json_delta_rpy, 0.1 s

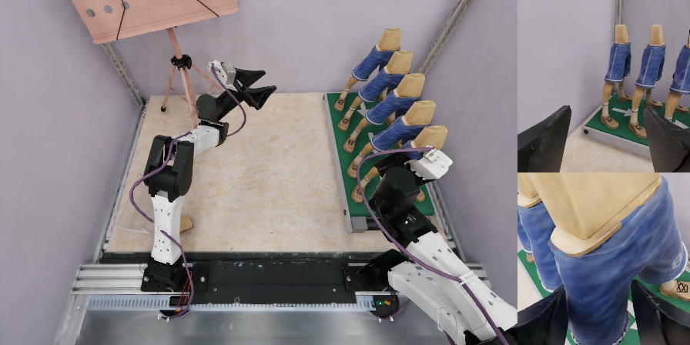R 268 -348 245, 78 -63 -4, -61 -73 -31, 58. L 525 18 303, 40 -80 45, -90 -44 0, 69. Camera -117 19 860, 50 3 -87, 0 -100 -4

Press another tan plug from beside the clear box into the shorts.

{"right": {"position": {"x": 0.5, "y": 0.0, "z": 0.2}, "rotation": {"roll": -0.1, "pitch": -0.1, "yaw": 0.1}, "grip": 0.20}}
